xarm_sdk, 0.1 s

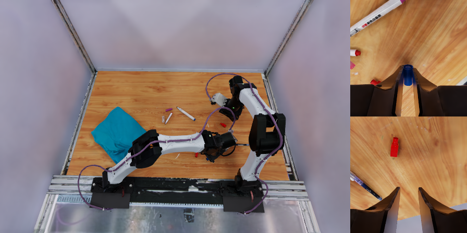R 346 -294 84, 11 9 -99, 91 -40 7, 28. L 148 -173 30, 22 -31 -92, -83 -56 -1, 14. Camera -178 -12 970, 51 3 -86, 3 -100 -1
right.set_servo_cartesian([345.8, -293.7, 83.6, 176.2, -7.1, 66.5])
right.set_gripper_position(269)
left.set_servo_cartesian([148.4, -172.6, 30.3, -179.6, -22.4, -55.9])
left.set_gripper_position(133)

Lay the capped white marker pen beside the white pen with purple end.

right.set_servo_cartesian([343.5, -289.0, 85.5, 177.2, -6.7, 64.2])
right.set_gripper_position(463)
left.set_servo_cartesian([161.6, -173.2, 77.1, -183.4, -27.1, -47.4])
left.set_gripper_position(0)
